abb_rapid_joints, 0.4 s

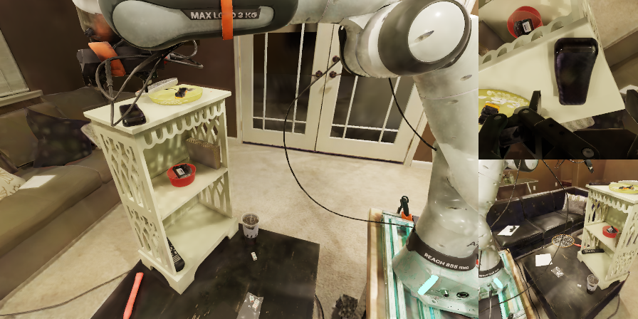R joints 9 30 21 -58 -41 102 66, 761 169 820, 44 -33 -84, 61 80 0, 88. Camera 254 561 963, 39 -76 -51, -90 -44 -3
MoveAbsJ [8.6,30.4,20.6,-57.9,-41.3,101.9,66.2], vmax, fine, tool0;
g_MoveTo 88.1;

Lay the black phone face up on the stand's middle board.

MoveAbsJ [7.4,30.6,20.3,-60.7,-41.3,105.1,66.1], vmax, fine, tool0;
